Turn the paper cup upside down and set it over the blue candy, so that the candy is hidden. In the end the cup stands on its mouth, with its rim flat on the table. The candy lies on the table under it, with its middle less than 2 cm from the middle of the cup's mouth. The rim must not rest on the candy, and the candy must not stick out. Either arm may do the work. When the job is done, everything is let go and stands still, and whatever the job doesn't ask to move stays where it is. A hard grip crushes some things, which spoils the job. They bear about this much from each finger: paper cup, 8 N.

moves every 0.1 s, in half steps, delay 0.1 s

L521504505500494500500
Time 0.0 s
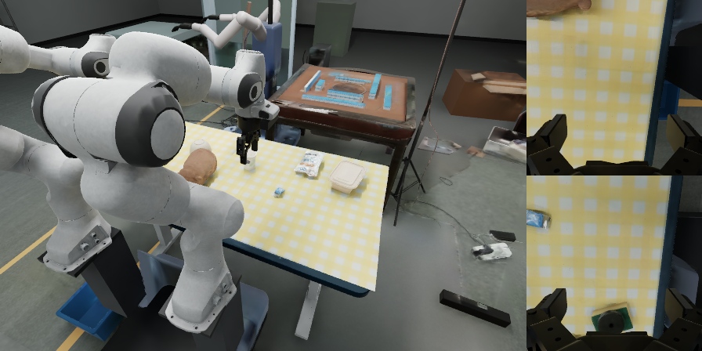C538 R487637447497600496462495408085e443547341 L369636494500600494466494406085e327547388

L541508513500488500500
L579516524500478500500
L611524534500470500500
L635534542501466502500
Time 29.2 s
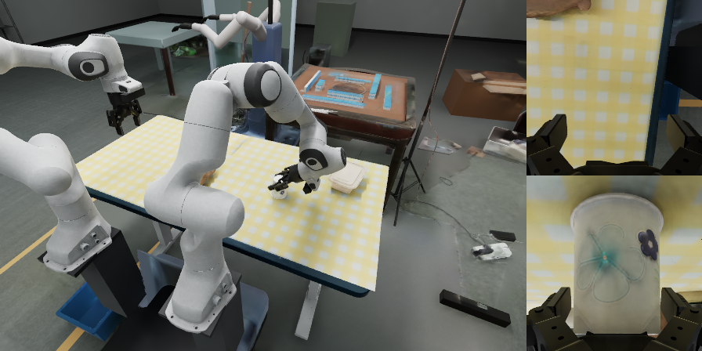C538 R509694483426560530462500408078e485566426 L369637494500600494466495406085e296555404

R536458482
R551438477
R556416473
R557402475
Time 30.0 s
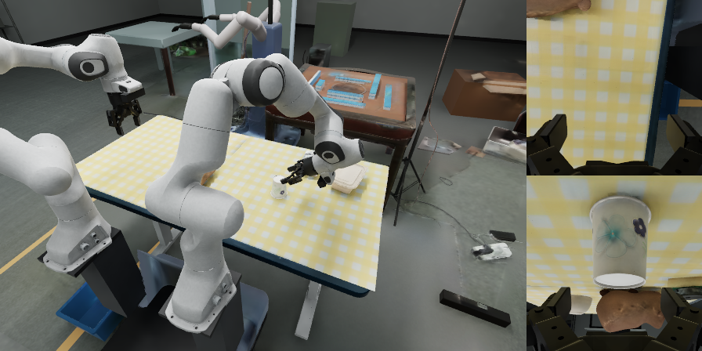C538 R522680479428561533460502409078e487562419 L369637494500600494466495406085e296555404

R503464490494496502500
R499474492494496502500
R498478490495496504500
R498480490495496504500
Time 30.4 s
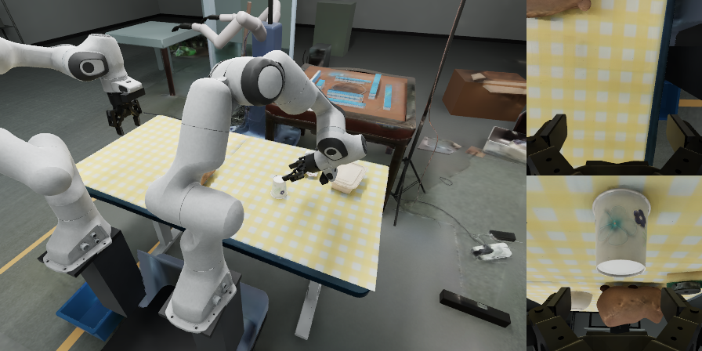C538 R523677479428561533460502408078e487560418 L369637494500600494466495406085e296555404

R498480490494496502500
R499482492494496502500
R500482494
R499486498
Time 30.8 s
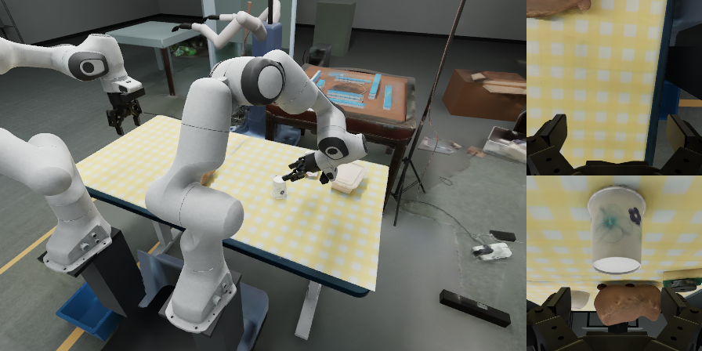C538 R522676478427560531461500408078e487560418 L369637494500600494466495406085e296555404

R499492498
hold
hold
hold
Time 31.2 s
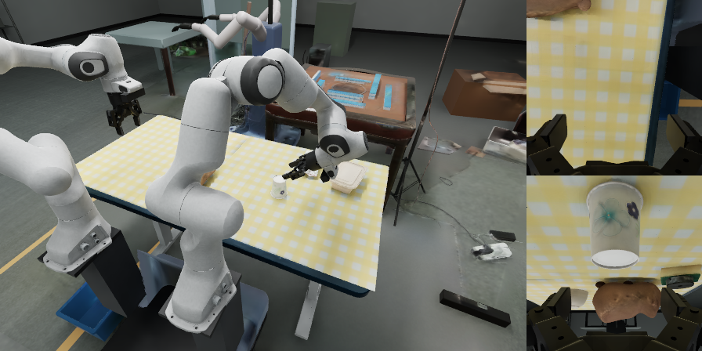C538 R522674477426560530462499408078e487560417 L369637494500600494466495406085e296555404

hold
hold
hold
hold
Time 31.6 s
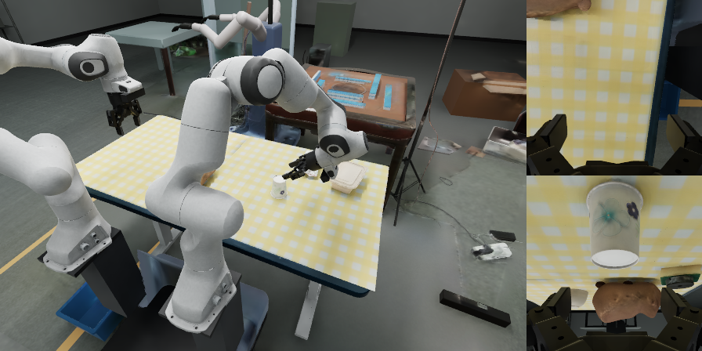C538 R522674477426560530462499408078e487560417 L369637494500600494466495406085e296555404

hold
hold
hold
hold
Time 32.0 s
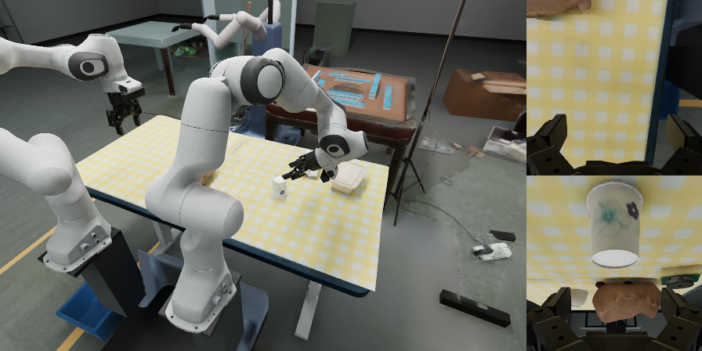C538 R522674477426560530462499408078e487560417 L369637494500600494466495406085e296555404

hold
hold
hold
hold
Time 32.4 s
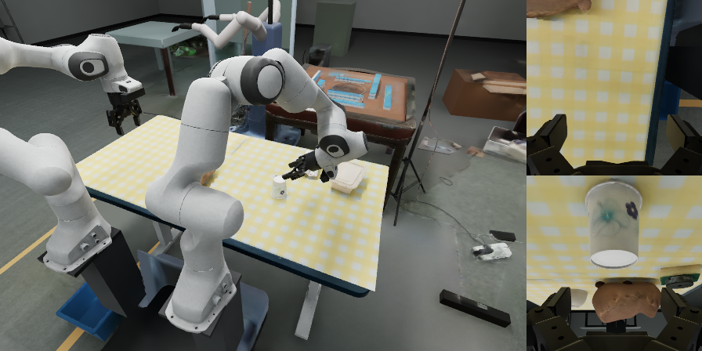C538 R522674477426560530462499408078e487560417 L369637494500600494466495406085e296555404

done
